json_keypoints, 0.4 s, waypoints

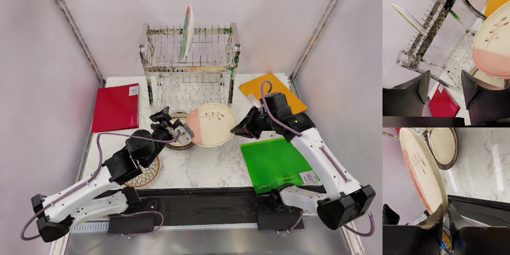R 231 -122 259, 45 54 -71, -30 -65 -69, 9. L 236 113 362, 84 -54 -4, -38 -54 -75, 55. Camera -185 47 970, 52 0 -85, -2 -100 -1
{"right": {"points": [176.5, -186.9, 343.7, 235.1, -112.3, 268.9, 226.4, -131.1, 248.9]}, "left": {"points": [134.9, 177.9, 366.2, 221.3, 92.5, 333.5, 249.9, 132.8, 390.1]}}

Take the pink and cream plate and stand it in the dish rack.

{"right": {"points": [184.8, -182.4, 350.4, 245.9, -106.1, 280.0, 241.3, -118.8, 265.2]}, "left": {"points": [85.7, 172.6, 336.4, 175.4, 95.7, 293.3, 195.3, 116.9, 362.8]}}
